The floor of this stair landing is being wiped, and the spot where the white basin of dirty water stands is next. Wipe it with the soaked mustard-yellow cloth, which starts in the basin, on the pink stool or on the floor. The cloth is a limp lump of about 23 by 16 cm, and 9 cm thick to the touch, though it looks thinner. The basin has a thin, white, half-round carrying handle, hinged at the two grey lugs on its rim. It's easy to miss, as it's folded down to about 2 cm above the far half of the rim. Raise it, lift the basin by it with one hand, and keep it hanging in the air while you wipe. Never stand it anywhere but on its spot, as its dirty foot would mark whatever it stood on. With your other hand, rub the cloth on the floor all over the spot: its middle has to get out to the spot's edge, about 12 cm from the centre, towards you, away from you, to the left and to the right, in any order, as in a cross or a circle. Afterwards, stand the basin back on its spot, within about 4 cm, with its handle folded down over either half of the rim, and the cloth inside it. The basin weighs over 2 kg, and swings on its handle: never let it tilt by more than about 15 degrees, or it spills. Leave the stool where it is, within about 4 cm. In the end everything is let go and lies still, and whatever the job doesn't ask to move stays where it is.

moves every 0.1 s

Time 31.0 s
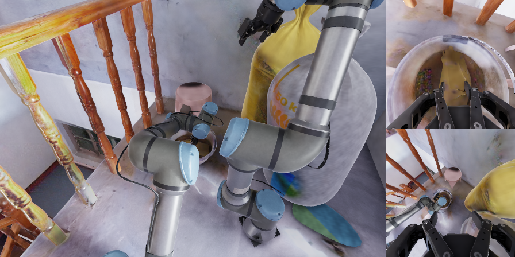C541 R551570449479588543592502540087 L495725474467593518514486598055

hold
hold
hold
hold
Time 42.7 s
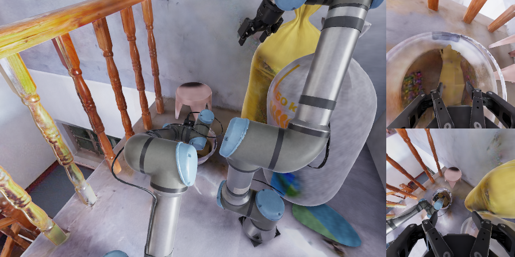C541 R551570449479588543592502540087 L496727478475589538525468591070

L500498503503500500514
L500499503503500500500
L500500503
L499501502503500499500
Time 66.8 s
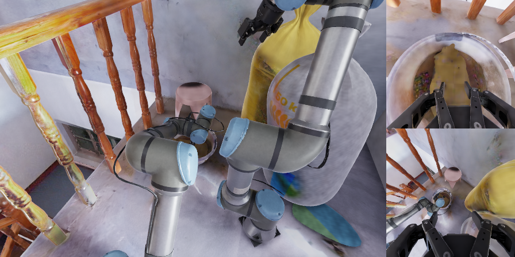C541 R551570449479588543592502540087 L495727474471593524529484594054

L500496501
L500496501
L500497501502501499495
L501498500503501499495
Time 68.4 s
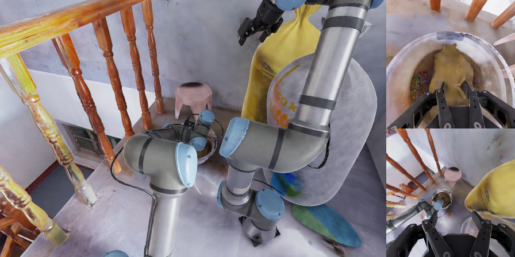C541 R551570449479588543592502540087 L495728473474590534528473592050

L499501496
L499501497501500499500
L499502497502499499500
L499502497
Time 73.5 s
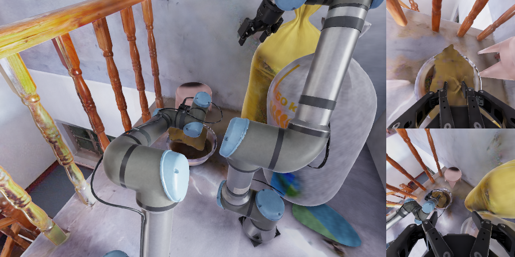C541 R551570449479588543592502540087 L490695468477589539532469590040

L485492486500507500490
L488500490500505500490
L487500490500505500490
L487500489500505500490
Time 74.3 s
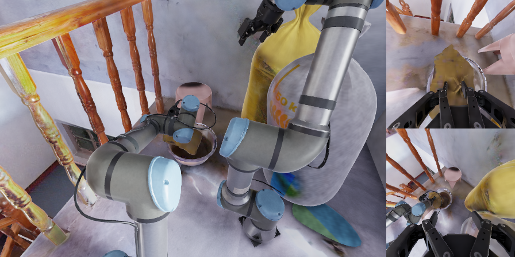C541 R551570449479588543592502540087 L482694461482589541543469585040

L487501489500505500490
L488500490500505500490
L488500490500505500490
L488500489500505500490
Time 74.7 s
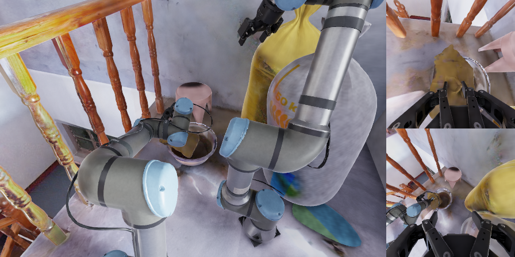C541 R551570449479588543592502540087 L477694457485589542548469582040

L491501492500503500490
L491501492500503500490
L490501492500504500490
L488500489500505500490
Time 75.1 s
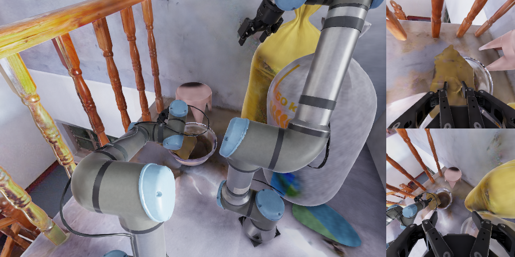C541 R551570449479588543592502540087 L474694454487589543552469580040

L488500489500505500490
L488501489500505500490
L487501489500505500490
L492501492500503500490
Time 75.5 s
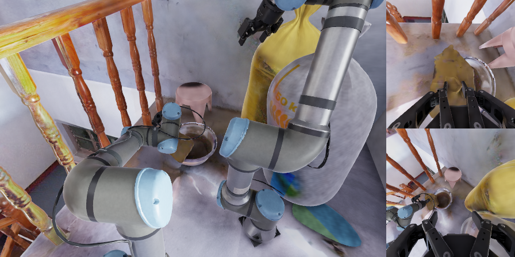C541 R551570449479588543592502540087 L469695450490589544557469576040

L491500492500503500490
L491501492500504500490
L487501489500505500490
L488501489500505500490
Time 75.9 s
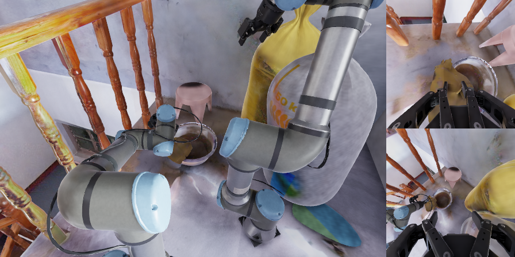C541 R551570449479588543592502540087 L465695447492589544561469573040

L488500489500505500490
L488501489500505500490
L492501492500504500490
L491501492500504500490
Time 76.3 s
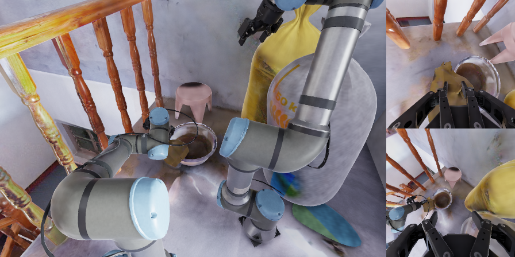C541 R551570449479588543592502540087 L462695443495589545565469570039

L491500492500504500490
L487501489500504500490
L488501489500505500490
L488501489499505500490
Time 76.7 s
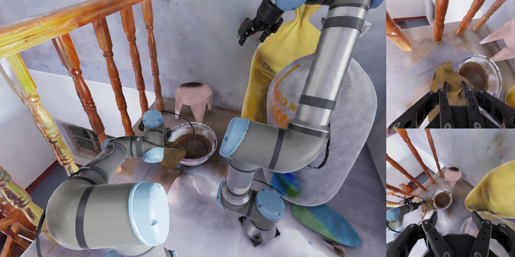C541 R551570449479588543592502540087 L457695440497589545569469566039

L488500490500505500490
L491501492500503500490
L491501492500503500490
L491501491499504500490
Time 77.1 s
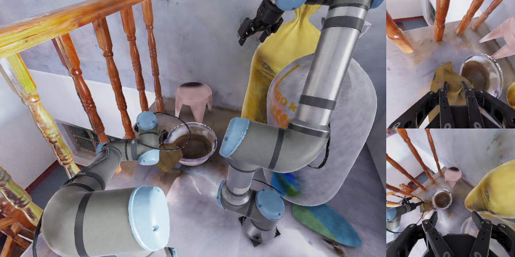C541 R551570449479588543592502540087 L454695437499589545572469563039

L488502489499505500490
L488502489500505500490
L488502489500505500490
L488501489500505500490
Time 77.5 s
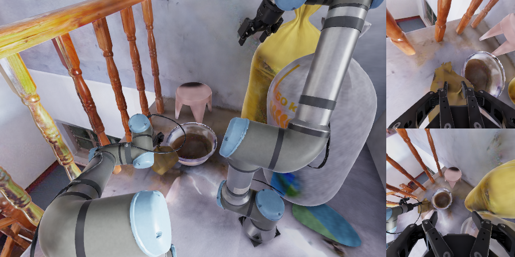C541 R551570449479588543592502540087 L449695433502589545575469558039

L492501492500504500490
L492503492500503500490
L491505491500504500490
L488505489500504500490
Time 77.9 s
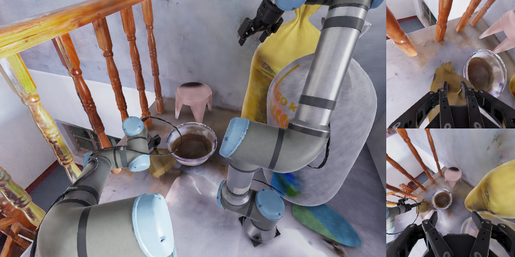C541 R551570449479588543592502540087 L446696430504589545578469554039

L488505490500505500490
L488505490499504500490
L488506490499505500490
L493504493
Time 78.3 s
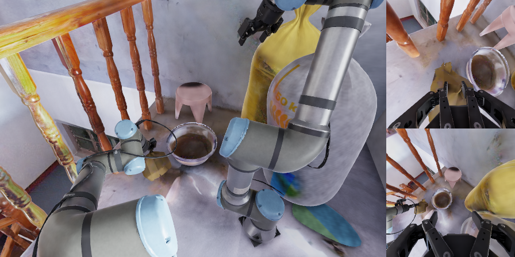C541 R551570449479588543592502540087 L441697426507589544581469550039

L494506494500503500490
L493508493
L490511491500503500490
L490511492500504500490
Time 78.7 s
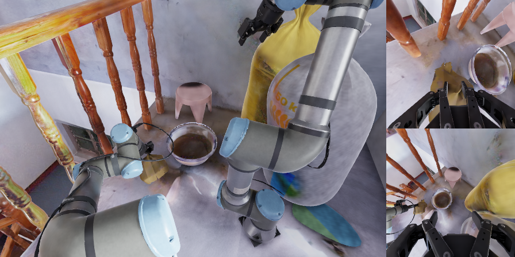C541 R551570449479588543592502540087 L439700424508589544583469547039

L490511492500504500490
L491510493500503500490
L492511494500502500490
L493513495500503500490
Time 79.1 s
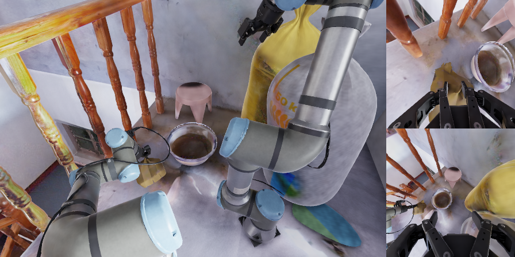C541 R551570449479588543592502540087 L435704421510589544585469544039

L493515495
L493515495500502500490
L493515495499502500490
L494513495
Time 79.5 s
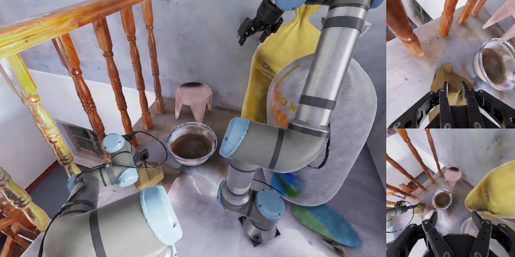C541 R551570449479588543592502540087 L433709420511589544586469541039

L494514496499502500490
L494514496
L494515496500502500490
L495514496
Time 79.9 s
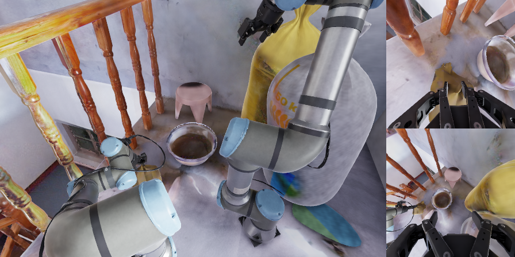C541 R551570449479588543592502540087 L430713418511589543587470540039

L496513496
L496511497500501500490
L497510497
L498507498
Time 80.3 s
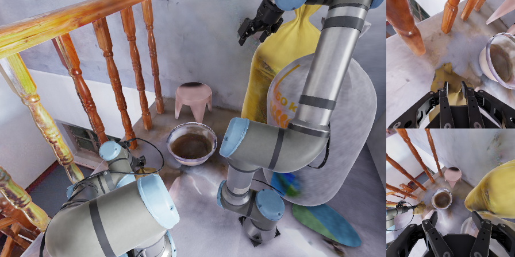C541 R551570449479588543592502540087 L429717417512589544587470538039

L498507498499501499490
L498507498
L497508498
L498507498500501500490
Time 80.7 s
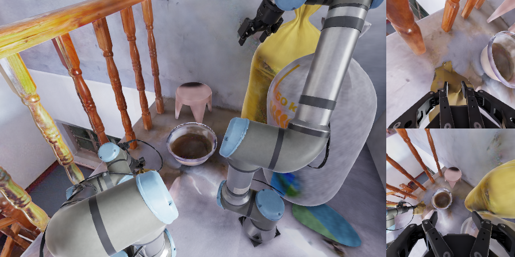C541 R551570449479588543592502540087 L428719417513589543587469538039

L498507498
L499507498
L498506498
L498505498
